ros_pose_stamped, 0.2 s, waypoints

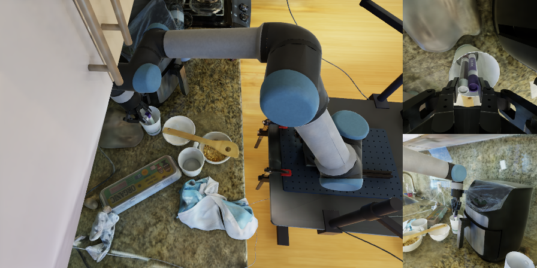R 692 -35 137, -24 -8 -97, -36 -92 17, 28. Camera 452 443 949, 3 -45 -89, -100 -7 0
pose: {position: {x: 0.6915, y: -0.0351, z: 0.1372}, orientation: {x: 0.973, y: -0.193, z: -0.111, w: 0.063}}
gripper: {position: 0.0281}

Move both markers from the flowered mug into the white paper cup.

pose: {position: {x: 0.6906, y: -0.0358, z: 0.1359}, orientation: {x: 0.973, y: -0.193, z: -0.111, w: 0.063}}
gripper: {position: 0.0501}
